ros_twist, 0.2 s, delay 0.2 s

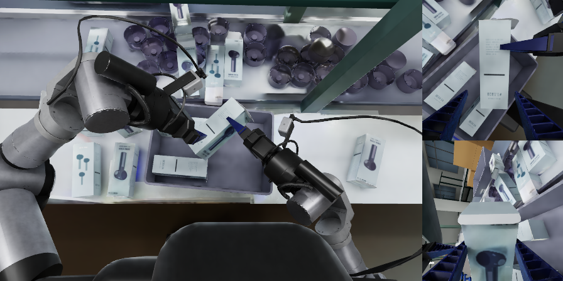R 384 -73 231, 77 55 -33, -9 -41 -91, 68. L 363 31 283, 10 -56 -82, -79 -55 28, 76. Camera 167 11 884, 25 -3 -97, 0 -100 3

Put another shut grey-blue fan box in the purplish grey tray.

right_twist: {linear: {x: -0.003, y: 0.020, z: 0.001}, angular: {x: 0.02, y: -0.05, z: -0.04}}
right_gripper: {position: 0.064}
left_twist: {linear: {x: 0.000, y: 0.000, z: 0.000}, angular: {x: 0.00, y: 0.00, z: 0.00}}
left_gripper: {position: 0.076}
